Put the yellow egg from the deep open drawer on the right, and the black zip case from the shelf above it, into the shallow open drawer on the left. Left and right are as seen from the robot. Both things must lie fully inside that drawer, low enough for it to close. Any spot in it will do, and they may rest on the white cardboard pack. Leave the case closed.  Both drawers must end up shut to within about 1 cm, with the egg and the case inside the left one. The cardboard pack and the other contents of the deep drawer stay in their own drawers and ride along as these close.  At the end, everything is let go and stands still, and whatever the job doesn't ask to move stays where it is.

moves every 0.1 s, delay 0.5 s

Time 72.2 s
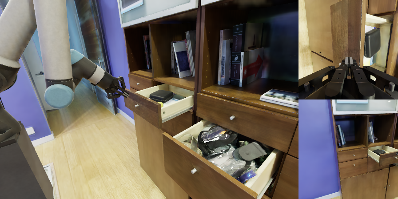C522 R466565425558571540559430540001

R514506510
R517504512
R516502512
R517501512
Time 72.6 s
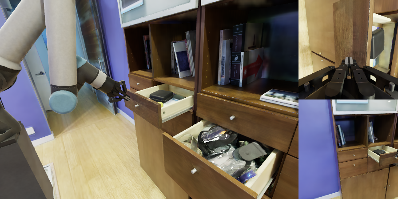C522 R467570425558571540559430540001

R518500513
R519499514
R520498514
R520498515
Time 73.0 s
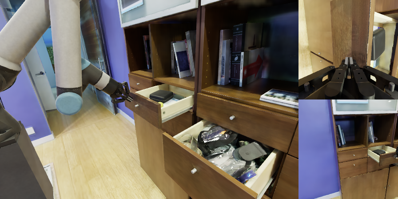C522 R471571428558571540558430540001

R521498515
R519498514
R519497514
R519497514
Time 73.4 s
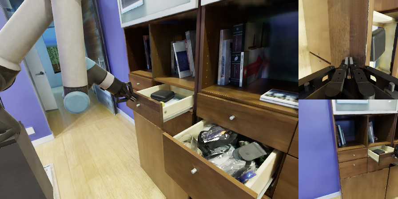C522 R475572431558571540559430540001

R520497514
R521497515
R521497515
R521497515
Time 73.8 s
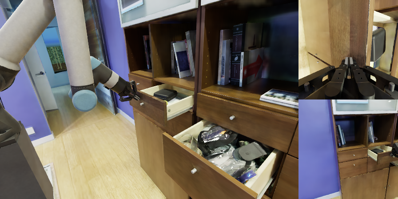C522 R479572434558571540559430540001

R520497514
R520497514
R520497514
R520497515
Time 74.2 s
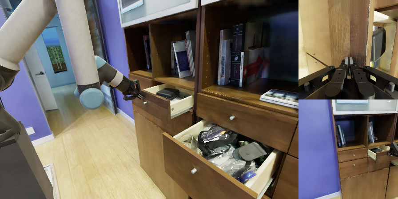C522 R484572437558571540559430540001

R520498515
R520499515
R520499515
R519500514
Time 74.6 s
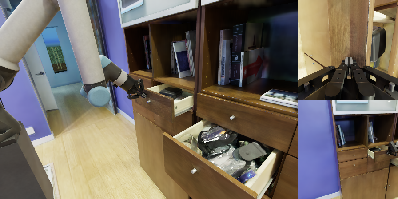C522 R489572440558571540559430540001

R519500514
R519500514
R519500514
R520500514
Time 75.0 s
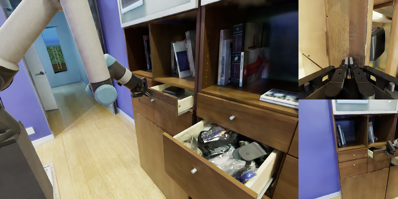C522 R494572444558571540558430540001

R520500515
R520500515
R519500514
R519500514
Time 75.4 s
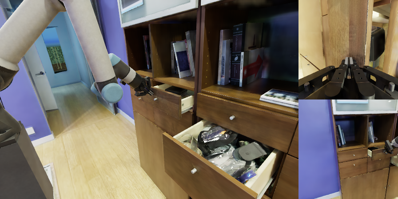C522 R498571447558571540558430540001

R519500514
R519500514
R520500514
R520500515
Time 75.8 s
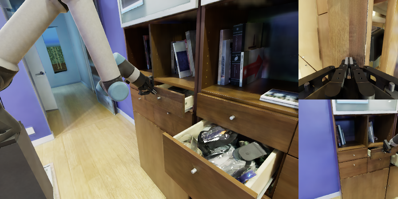C522 R503571450558571540558430540001

R520500515
R519500514
R517500513
R516500512
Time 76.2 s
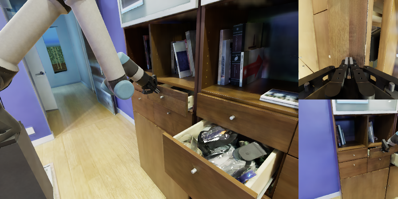C522 R508571453558571540558430540001

R513500510
R510501508
R503499502
R496498498
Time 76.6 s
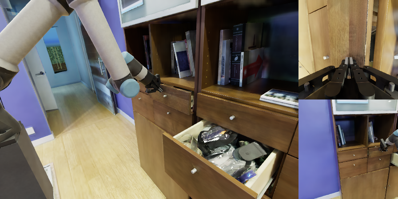C522 R512571457558571540558430540001

R493497496
R492495495
R492492495
R492487494
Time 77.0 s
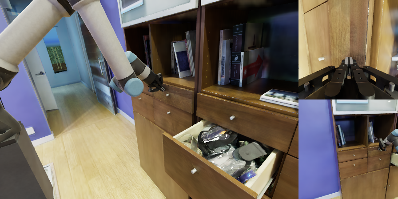C522 R515571459558571540558429540001

R492482494
R492479493
R492477493
R491476493
